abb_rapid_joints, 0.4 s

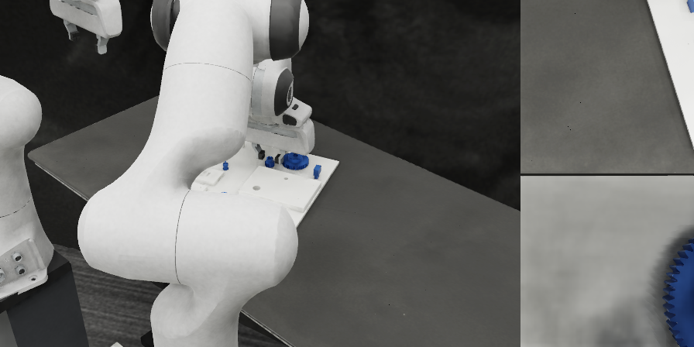R joints 33 47 -1 -97 1 144 60, 564 108 32, 0 0 -100, 29 -96 0, 32. L joints 10 -31 13 -154 10 121 62, 324 400 305, -5 1 -100, -2 -100 -1, 78. Camera -382 -705 840, 62 55 -57, 66 -75 0
T_ROB_R: MoveAbsJ [33.2,47.3,-1.1,-96.7,1.3,144.1,60.0], vmax, fine, tool0;
T_ROB_R: g_MoveTo 32.2;
T_ROB_L: MoveAbsJ [10.2,-31.3,13.5,-153.9,10.0,120.9,62.4], vmax, fine, tool0;
T_ROB_L: g_MoveTo 78.0;

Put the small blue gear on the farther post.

T_ROB_R: MoveAbsJ [33.2,47.0,-1.0,-97.1,1.3,144.1,60.0], vmax, fine, tool0;
T_ROB_R: g_MoveTo 32.3;
